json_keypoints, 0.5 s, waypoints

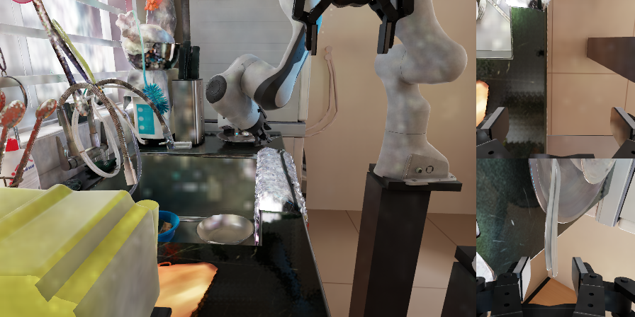R 411 -327 69, -41 -76 -51, 4 -57 82, 37. L 319 254 312, -2 -1 -100, -100 -2 2, 85. Camera 432 704 296, 7 -95 -29, -100 -7 0
{"right": {"points": [460.7, -235.7, 129.6, 410.1, -310.3, 45.5, 412.3, -342.7, 92.3]}, "left": {"points": [321.2, 254.9, 432.4, 266.5, 253.3, 313.5, 371.3, 255.0, 311.5]}}

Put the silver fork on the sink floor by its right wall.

{"right": {"points": [444.0, -271.2, 112.2, 393.3, -345.3, 27.6, 395.3, -377.9, 74.1]}}
